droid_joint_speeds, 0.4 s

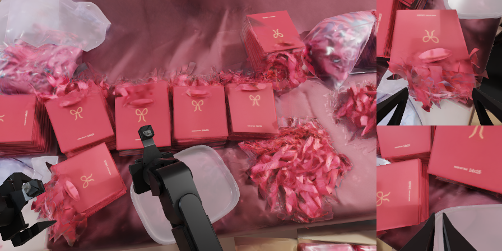R joints -36 -5 20 -64 -23 -2 67, 580 8 102, 43 40 -81, 34 -90 -26, 10. L joints 36 -31 -23 67 41 -61 -60, 504 224 106, 26 -51 -82, -92 -40 -4, 89. Camera 349 -29 831, 42 -11 -90, -8 -99 8

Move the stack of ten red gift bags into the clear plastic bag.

[-0.15, -0.03, 0.07, 0.25, -0.16, -0.01, -0.01, 1.00, 0.16, 0.02, -0.12, -0.21, 0.03, -0.20, -0.03, 0.17]
